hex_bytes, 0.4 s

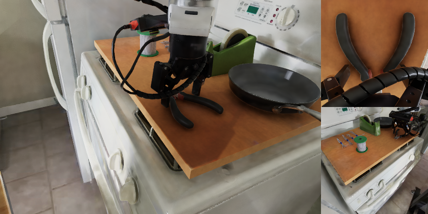R 60 266 425, 0 100 -1, -81 -1 -58, 89. Camera 336, 3 56 83, 100 -5 0

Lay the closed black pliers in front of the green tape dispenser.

8008037FE800800800023
